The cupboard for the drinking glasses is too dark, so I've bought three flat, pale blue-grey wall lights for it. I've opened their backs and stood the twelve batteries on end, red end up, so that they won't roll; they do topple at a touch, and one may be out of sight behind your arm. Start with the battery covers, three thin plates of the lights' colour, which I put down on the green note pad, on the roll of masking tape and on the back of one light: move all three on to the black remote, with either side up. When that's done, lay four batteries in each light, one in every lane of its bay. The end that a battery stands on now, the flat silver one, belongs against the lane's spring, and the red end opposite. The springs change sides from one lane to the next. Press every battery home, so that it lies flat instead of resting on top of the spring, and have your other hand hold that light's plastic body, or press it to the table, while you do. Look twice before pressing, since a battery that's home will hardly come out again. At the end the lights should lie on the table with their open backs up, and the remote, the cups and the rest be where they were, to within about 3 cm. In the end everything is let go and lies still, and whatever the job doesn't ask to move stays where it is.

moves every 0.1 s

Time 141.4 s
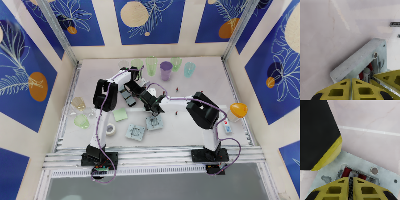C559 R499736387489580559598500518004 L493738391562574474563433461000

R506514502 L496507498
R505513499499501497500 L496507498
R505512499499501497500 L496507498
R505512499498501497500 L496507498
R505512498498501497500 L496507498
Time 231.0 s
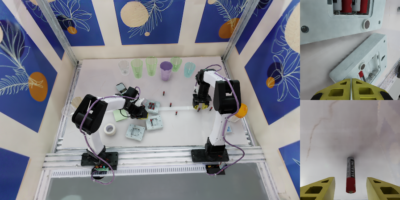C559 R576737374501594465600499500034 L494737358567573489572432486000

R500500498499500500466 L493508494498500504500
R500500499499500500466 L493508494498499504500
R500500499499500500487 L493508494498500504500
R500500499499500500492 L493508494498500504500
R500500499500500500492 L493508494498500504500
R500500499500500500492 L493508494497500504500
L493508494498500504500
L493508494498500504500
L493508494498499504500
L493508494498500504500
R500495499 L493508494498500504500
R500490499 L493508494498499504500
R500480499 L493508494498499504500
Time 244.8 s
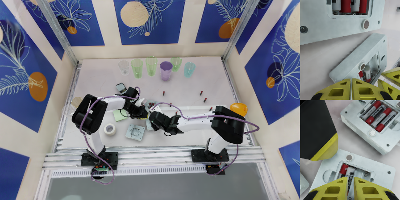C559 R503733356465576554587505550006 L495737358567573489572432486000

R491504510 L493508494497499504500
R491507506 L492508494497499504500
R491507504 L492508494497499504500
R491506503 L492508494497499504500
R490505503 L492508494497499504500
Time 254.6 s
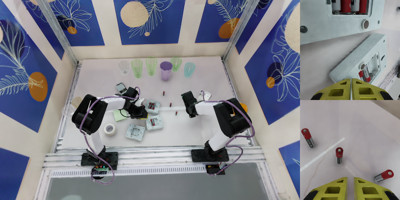C559 R587733385563557553571487430006 L495737358568573489571431486000

R496484521516504503500 L493507494497499504500
R495485520515504503500 L493507494497500504500
R495485520515503503500 L493507494497499504500
R495486519514503503500 L493507494497499504500
R496488517513502503500 L493508494497499504500
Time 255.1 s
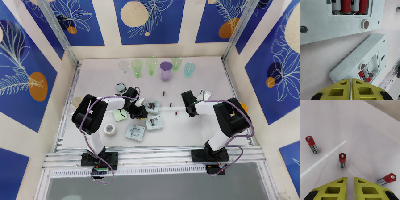C559 R587732387563555555569491428006 L495737358568573489571431486000

R496490514511502503500 L493507494497499504500
R496493511508501502500 L493507494497499504500
R497495508505500502500 L493507494497499504500
R497497505503500501500 L493507494497500504500
R498499502 L493507494497500504500
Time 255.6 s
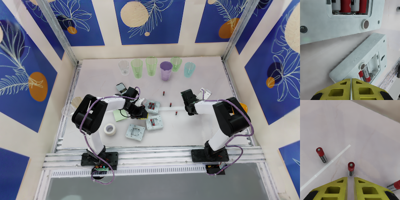C559 R586729390563551558568499427006 L495737358568573489571431486000

L493507494497499504500
L493507494497499504500
L493507494497500504500
L493507494497500504500
R505509502499500500529 L493507494497499504500
R509515505499500500529 L493507494497499504500
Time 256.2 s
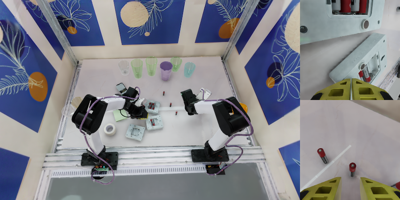C559 R586730391564551558568499426026 L495737358568573489571431486000

R509516505499500500515 L493507494497499504500
R510516504 L493507494497500504500
R507516503 L493508494497499505500
R507518501498497500500 L493508494497499505500
R506519499496496500500 L493507494497499504500
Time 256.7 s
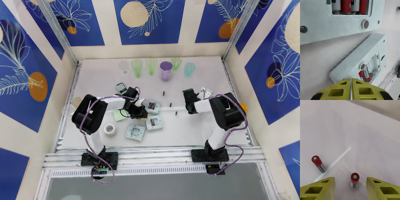C559 R589734394565549558566500425034 L495737358568573489571431486000

R504515497496496501500 L493507494497500504500
R503513498497496501500 L493507494497499504500
R503514498497497501500 L493507494497499504500
R504517497496497501500 L493508494497499504500
R504518497495497501500 L493507494497500504500
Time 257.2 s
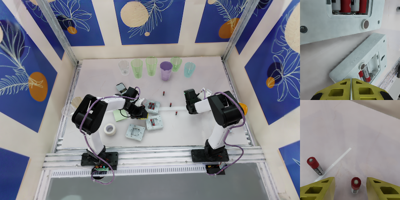C559 R591736396565548558566501425034 L495738358568573489571431486000

R503514496496497501500 L493507494497499504500
R502512495496497501500 L493507494497499504500
R501511494496497501500 L493508494497500504500
R501511493495497501500 L493507494497499504500
R501512492495497501500 L493507494497499504500
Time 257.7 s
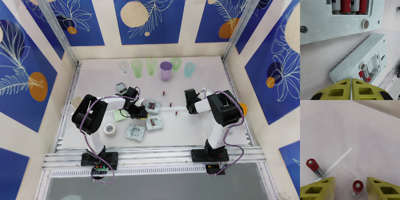C559 R591736397565548559567501426034 L495737358568573489571431486000

R501512492495497501500 L493507494497500504500
R501510493496498501500 L493507494497500504500
R500505497497498501500 L493508494497499504500
R499502499 L493507494497499504500
L493507494497500504500
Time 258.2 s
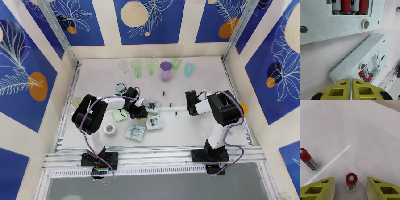C559 R591739395563551558569498427034 L495737358568573489571431486000

L493507494497500504500
L493507494497499504500
L493507494497499504500
L493507494497500504500
L493507494497500504500
L493507494497499504500
L493507494497499504500
R500499500501501500466 L493507494497499504500
R500499500501501500466 L493507494497500504500
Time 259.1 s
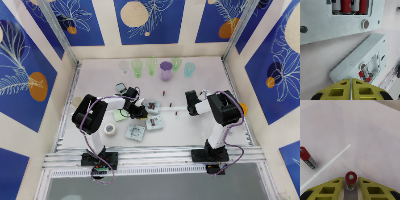C559 R591740395563552558569498427011 L495737358568573489571431486000

R500498500501501500487 L493507494497500504500
R500498500501500500492 L493507494497499504500
R500499500500500500492 L493507494497499505500
R500499500500500500492 L493507494497499504500
L493507494497499504500
L493507494497500504500
L493508494497499504500
L493507494497499504500
R500494500 L493507494497500504500
R500489500 L493507494497499504500
R500479500 L493507494497499504500
R500472500 L493507494497499504500
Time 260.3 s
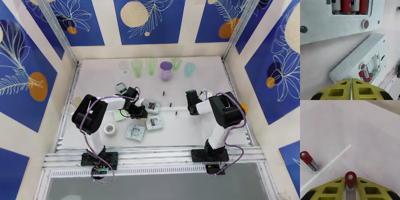C559 R591736394563551559569499427009 L495737358568573489571431486000

R492472498494496503492 L493507494497499504500
R484475496488491506492 L493508494497500504500
R475480493482486508492 L493507494497500504500
R469486487478484510492 L493507494497499504500
R462492483475482510492 L493507494497499504500
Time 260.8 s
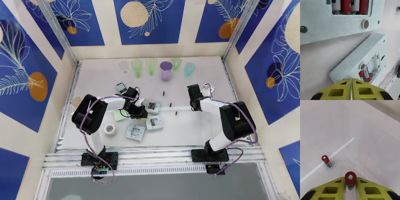C559 R586725393553562558575498434009 L495737358568573489571431486000

R457494479473480510492 L493508494497500504500
R454495476473480510492 L493508494497499504500
R452495473474480510492 L493507494497499504500
R451496472475481511492 L493508494497500505500
R451496470475482511492 L493507494497500504500
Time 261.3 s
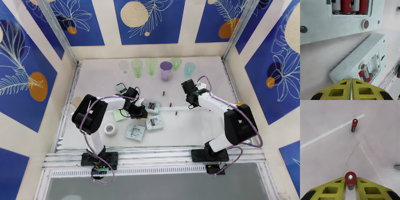C559 R569723387533581549588493453009 L495737358568573489571431486000

R464497476480486508492 L493507494497499504500
R464498476481487508492 L493507494497499504500
R461501474480486508492 L493508494497500504500
R465501477482488506492 L493508494497500505500
R461503477481487507492 L493507494497499504500
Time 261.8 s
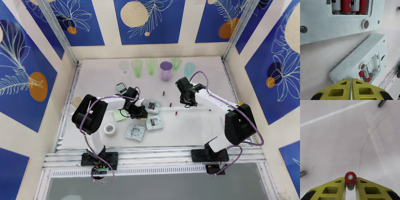C559 R556720380517591539595495468009 L495737358568573489571431486000

R460505475479487507492 L493507494497499504500
R464505477481488506492 L493507494497499504500
R461505476481487507492 L493507494497500504500
R459506473479486508492 L493507494497500504500
R464505476481487507492 L493508494497499504500
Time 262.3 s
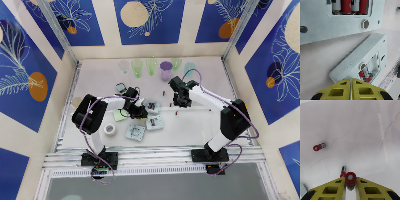C559 R543721374506597524598499481009 L495737358568573489571431486000

R461506475480486507492 L493507494497499504500
R459507472479485507492 L493507494497500505500
R464506475482487506492 L493507494497500504500
R462507473480486508492 L493507494497499504500
R461508471478485508492 L493507494497499504500
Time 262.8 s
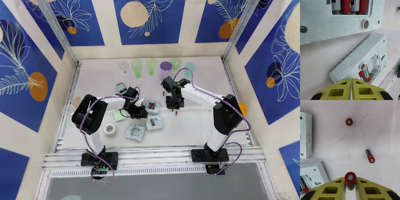C559 R530723369496600508600504495009 L495737358568573489571431486000

R467506476481487507492 L493507494497500504500
R464508473480486508492 L493508494497500505500
R465509470479485508492 L493507494497499505500
R470507475481487507492 L493507494497499504500
R471509475481487507492 L493507494497499504500
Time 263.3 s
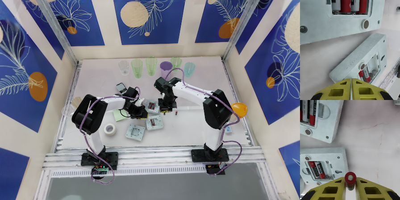C559 R519727363488599491599513508009 L495737358568573489571431486000

R475508475481488507492 L493507494497500504500
R475507476481488506492 L493507494497500504500
R479506477484489505492 L493507494497499504500
R482505478484490505492 L493507494497499504500
R485504478485491504492 L493507494497499504500
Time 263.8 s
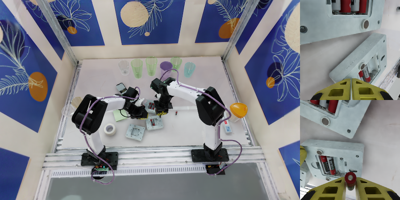C559 R512730360484596478597520516009 L495737358568573489571431486000

R486504480485492504492 L493508494497500505500
R487505480486492504492 L493508494497500505500
R488504480486492503492 L493507494497499504500
R488504480486492503492 L493507494497499504500
R488504480486493503492 L493508494497499504500
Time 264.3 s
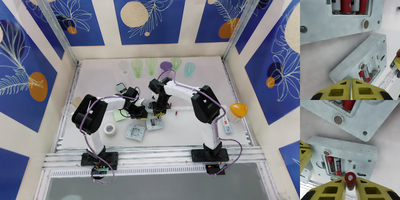C559 R509732359482594471595525521009 L495737358568573489571431486000

R491502481488494502492 L493507494497500504500
R493500482489496501492 L493507494497499505500
R494499484490497501492 L493507494497499505500
R495499484490497501492 L493507494497499504500
R496500484490497500492 L493507494497499504500
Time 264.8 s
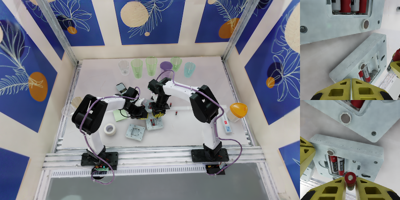C559 R508732358481593468594527522009 L495737358568573489571431486000

R496500485491497500492 L493508494497499505500
R497500486492498500492 L493508494497499505500
R499499489494499500492 L493507494497499504500
R500498494496500500492 L493507494497499504500
R500499498 L493507494497500504500
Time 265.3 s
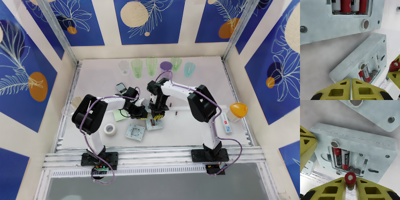C559 R507732354482590460593529522009 L495737358568573489571431486000

L493507494497500505500
L493507494497499505500
L493507494497499504500
L493507494497499504500
L493507494497499505500
L493507494497500504500
L493507494497499504500
R499503499 L493508494497499505500
R498506496 L493507494497499505500
R497508495500499500492 L493507494497499504500
R496510493 L493507494497500504500
R497511494 L493507494497500504500
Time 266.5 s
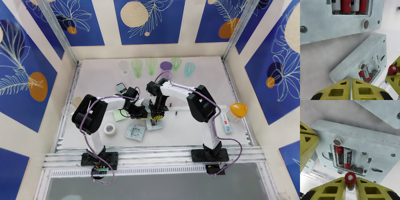C559 R506732352483590459593529523009 L495737358568573489571431486000

R498512496 L493507494497499504500
R498513498 L493508494497499505500
R498514499 L493507494497500504500
R498515499 L493507494497500504500
R498513499 L493507494497499504500
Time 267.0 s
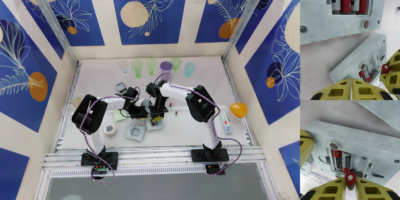C559 R506735352483589459593528523009 L495737358568573489571431486000

R498510499 L493508494497499505500
R498508499 L493507494497500504500
R499507499 L493507494497499504500
R499507498 L493507494497499504500
R499507498 L493507494497500505500
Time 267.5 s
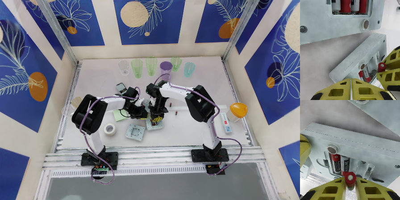C559 R506736352483590459593528523009 L495737358568573489571431486000

R499505499 L493507494497499505500
R498502501 L493507494497499504500
R498500501 L493508494497499505500
L493507494497499504500
L493507494497500504500
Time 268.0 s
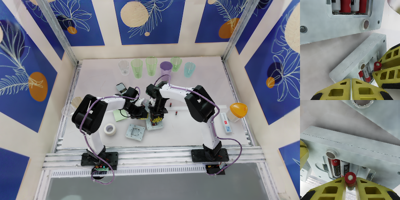C559 R505737352482590460593529523009 L495737358568573489571431486000

L493507494497499505500
L493507494497499505500
R500499499500500500514 L493507494497499504500
R500499500500500500505 L493507494497499504500
L493507494497500504500
L493507494497500505500
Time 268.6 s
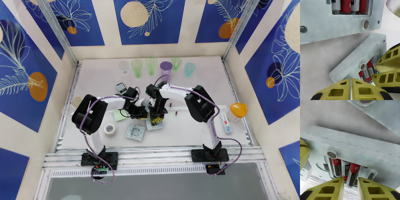C559 R505737351482589459593529522014 L495737358568573489571431486000

L493507494497499505500
L493507494497499505500
L493508494497499504500
R501495500 L493507494497499504500
R501491500 L493507494497500505500
R501487500 L493507494497499504500
R501483500 L493507494497499504500
R501481500502500498500 L493507494497499505500
R501480500504501497500 L493507494497500505500
R501481499507502493500 L493507494497500504500
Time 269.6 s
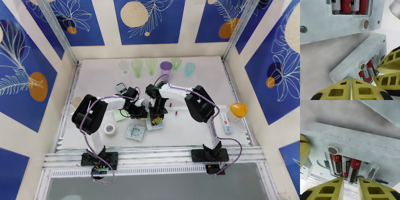C559 R505736350484590459594527522014 L495737358568573489571431486000

R502482498510504489500 L493508494497499505500
R503484499513505486500 L493507494497499505500
R504485500515506485500 L493507494497499504500
R505489502513506487500 L493507494497499504500
R505491504511505489500 L493507494497499505500
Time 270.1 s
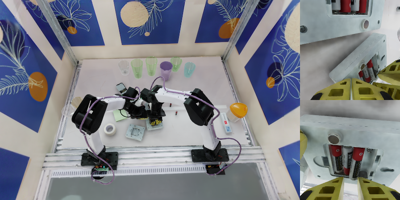C559 R505736348497595470597510521014 L495737358568573489571431486000

R505491505508504493500 L493508494497500505500
R505490506506503496500 L493508494497499505500
R504489506505502497500 L493508494497499505500
R504489505504501498500 L493507494497499505500
R503489505504501499500 L493508494497499505500
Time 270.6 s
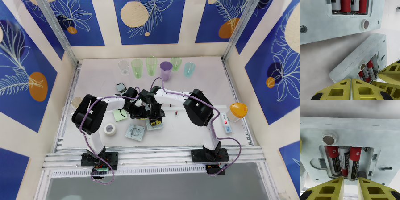C559 R506737348499596472598506518014 L495737358568573489571431486000

R503489505504500499500 L493507494497499505500
R502489504504500499500 L493507494497499505500
R501489503 L493507494497499505500
R499492502 L493507494497499505500
R499496501 L493507494497499505500
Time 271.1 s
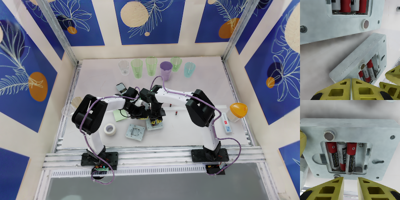C559 R506734349500597476598504518014 L495737358568573489571431486000

L493507494497499505500
L493507494497499505500
L493508494497499505500
L493507494497499505500
R499503500499500500493 L493507494497499505500
R498504500500500500493 L493508494497499505500
R497506500 L493507494497499505500
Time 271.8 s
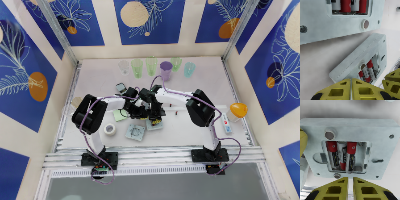C559 R506734349500597476598504518004 L495737358568573489571431486000

R497508500 L493508494497499505500
R497509500 L493508494497499505500
R498510501 L493508494497500505500
R498511501 L493507494497499504500
R498512501 L493507494497499505500
R498514501 L493507494497499505500
R499515501 L493507494497499505500
R501518501499500499500 L493507494497499505500
R503521501 L493508494497499505500
R506526500499500497500 L493507494497499504500
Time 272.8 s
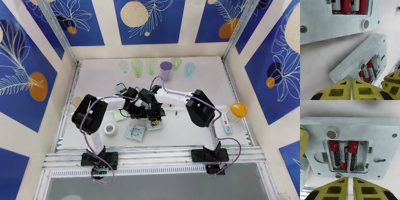C559 R506734349500597476598504518004 L495737358568573489571431486000

R509531499498499495500 L493507494497499505500
R509529500498499495500 L493508494497500505500
R509530500498499495500 L493507494497499505500
R509530500498499495500 L493507494497499505500
R508528500498500495500 L493507494497499505500
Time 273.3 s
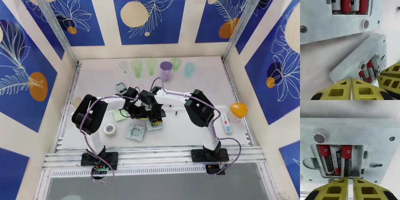C559 R508736348503597476598502518004 L495737358568573489571431486000

R507527500498500496500 L493508494497499505500
R507527500498500496500 L493508494497499505500
R503521501498500498500 L493508494497499505500
R499515502499500500500 L493507494497499505500
R500515502 L493507494497499505500
R500515502 L493507494497499505500
R500515502 L493507494497499505500
R500515502 L493507494497499505500
R500515502 L493508494497499505500
R500515502 L493507494497500505500
R500515501 L493507494497499505500
R500514501 L493507494497499505500
R500512500 L493507494497499505500
R500512500 L493507494497500505500
R500512500 L493507494497499505500
R500512501 L493507494497499505500
R500512501 L493508494497499505500
R500512501 L493507494497499505500
R500512500 L493507494497499505500
R500512500 L493508494497499505500
R500512500 L493508494497499505500
R500512501 L493507494497499505500
R507513496498500498500 L493507494497499504500
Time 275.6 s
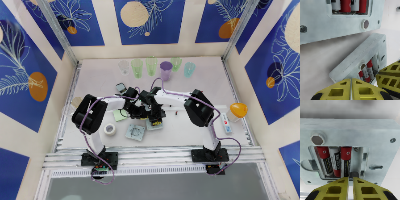C559 R508737348503597476598501518004 L495737358568573489571431486000

R514514491496499496500 L493507494497499505500
R518518488495499493500 L493507494497499505500
R520518487494499491500 L493507494497499505500
R520519487494499491500 L493508494497499505500
R519518487494499492500 L493508494497499505500
R518517487494499492500 L493507494497499505500
R510509492496499496500 L493507494497499505500
R503500497498500501500 L493507494497499505500
R504501497 L493508494497499505500
R505502496 L493507494497499505500
R505502497 L493507494497499505500
R505502497 L493507494497499505500
R505502497 L493508494497500505500
R505502497 L492508494497499505500
R505502497 L493508494497499505500
R505502497 L493507494497499505500
R505502497 L493508494497499505500
R505502497 L493508494497499505500
R505502496 L493507494497499505500
R505502497 L493507494497499505500
R505502497 L493507494497499505500
R504498498499500499500 L493507494497499505500
R502494500500500499500 L493507494497499505500
R502487500 L492508494497499505500
R502480499 L493507494497499505500
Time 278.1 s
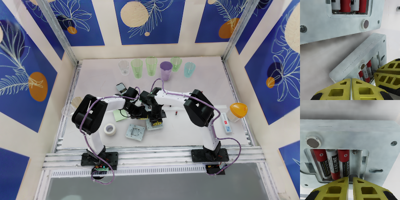C559 R508738348503597476598502518004 L495737358568573489571431486000

R502471499 L493507494497499505500
R502461499 L493508494497500505500
R517458502498496498500 L493508494497499505500
R533458504496492497500 L493507494497499505500
R546458505495488495500 L493507494497499505500
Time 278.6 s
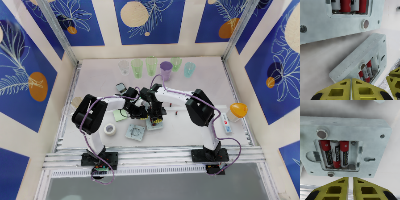C559 R510733350505596474598501522004 L495737358568573489571431486000

R539461504496490497500 L492507494497499505500
R539461505497489498500 L492508494497499505500
R542463504497487498500 L493508494497499505500
R549464506497487497500 L493507494497499505500
R542467505498490498500 L493507494497499505500
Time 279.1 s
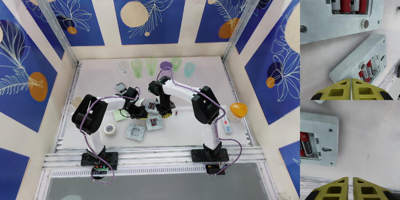C559 R523727355510595471595500532004 L495737358568573489571431486000

R543469503497489498500 L493508494497499505500
R546471501496488497500 L493507494497499505500
R552472502496487497500 L493507494497499505500
R545474500496490497500 L493508494497499505500
R546476498496490496500 L493508494497499505500
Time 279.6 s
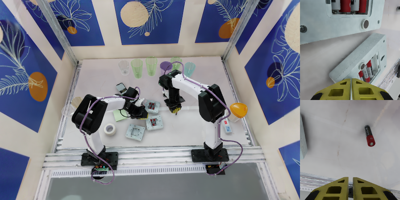C559 R536724362514595471591499541004 L495737358568573489571431486000

R548478496495489496500 L493508494497499505500
R554479498494488496500 L492507494497499505500
R546479496495490496500 L493507495497499505500
R545479496495489496500 L493507494497499505500
R546480495495488496500 L493507494497499505500
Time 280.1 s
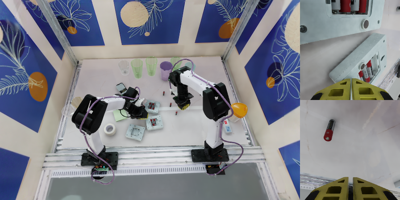C559 R550723366519593470587498549004 L495737358568573489571431486000

R552480496494488496500 L493507494497499505500
R545480495495491496500 L493507494497499505500
R544481495495490496500 L493508494497499505500
R544483495494488496500 L493507494497499505500
R549484496493487496500 L493507494497499505500
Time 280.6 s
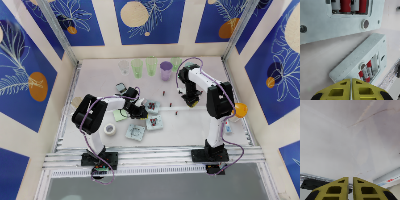C559 R565723371524592470582498557004 L495737358568573489571431486000

R542484494494490496500 L492508494497499505500
R542487495494489496500 L493507494497499505500
R542491496493488496500 L493507494497499505500
R545493499493487496500 L493508494497499505500
R539494499494490496500 L493507494497499505500
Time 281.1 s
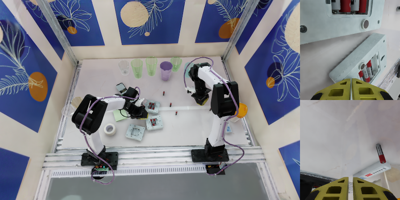C559 R580723373530590469576497565004 L495737358568573489571431486000

R533498500494489497500 L493508494497499505500
R527501500494489497500 L493507494497499505500
R525503500494490497500 L493508494497499505500
R524502499495492497500 L493508494497499505500
R521501498495493497500 L493508494497499505500
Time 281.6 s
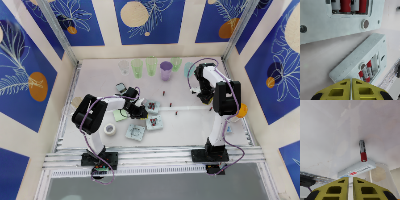C559 R589724376534589469570498572004 L495737358568573489571431486000

R518500498495494498500 L492508494497499505500
R516500497495494498500 L493507494497499505500
R515499497496495498500 L493507494497499505500
R514498496496495498500 L493508494497499505500
R514499496496496498500 L492508494497499505500
